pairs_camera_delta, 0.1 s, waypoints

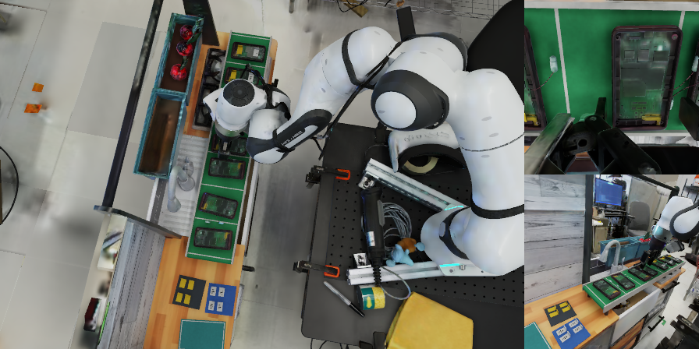R -112 -98 1264, -17 26 95, -13 95 -28, 71. Camera 1291, 0 -25 -97

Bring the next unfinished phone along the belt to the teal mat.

position x=+2 y=-2 z=-3 rotation rx=-0.5 ry=-0.1 rz=-0.1 grip=-1
